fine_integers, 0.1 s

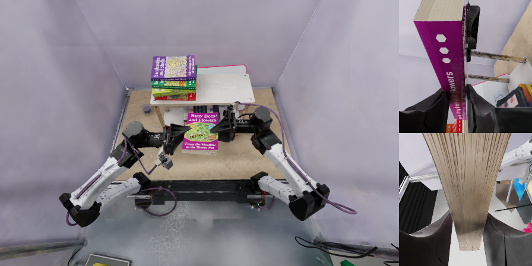R 138 -51 395, 2 100 0, -18 0 -98, 34. L 147 47 388, 4 -100 -1, -19 0 -98, 22. Camera -176 -3 952, 49 1 -87, 0 -100 -1
13828,-5097,39474,-15679,1598,1280,3416,14721,4720,38825,2419,-21438,21349,2150

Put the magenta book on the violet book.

13828,-5097,39474,-15685,1596,1298,3743,14736,4714,39160,2379,-21429,21419,0
